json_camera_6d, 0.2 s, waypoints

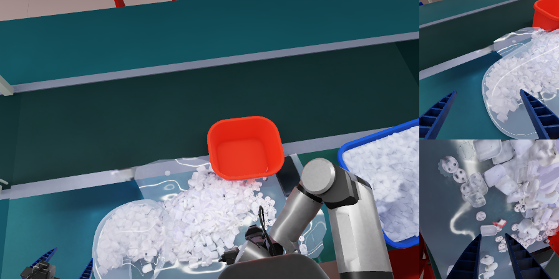R 156 329 1022, 6 10 99, -30 -95 12, 37. L -374 323 841, 20 -49 85, 97 24 -8, 102. Camera 1102, 0 -42 -91
{"right": {"position": [0.156, 0.329, 1.022], "rotation": [-0.952, 0.306, 0.029, -0.300, -0.947, 0.118], "gripper": 0.037}, "left": {"position": [-0.374, 0.323, 0.841], "rotation": [0.163, -0.838, -0.521, 0.967, 0.241, -0.084], "gripper": 0.102}}

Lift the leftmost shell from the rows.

{"right": {"position": [0.161, 0.336, 1.021], "rotation": [-0.939, 0.342, 0.016, -0.339, -0.935, 0.104], "gripper": 0.039}, "left": {"position": [-0.374, 0.323, 0.841], "rotation": [0.163, -0.838, -0.521, 0.967, 0.241, -0.084], "gripper": 0.102}}
